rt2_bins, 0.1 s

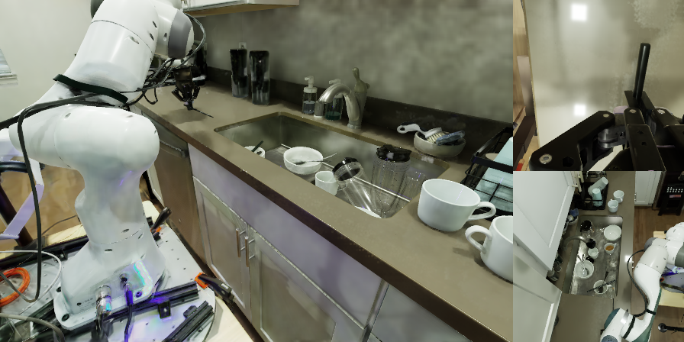R 439 562 47, 0 -17 -99, 100 6 -1, 7. Camera -19 -494 348, 54 68 -50, 78 -63 -2

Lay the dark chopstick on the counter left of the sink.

0 128 128 124 128 128 128 254
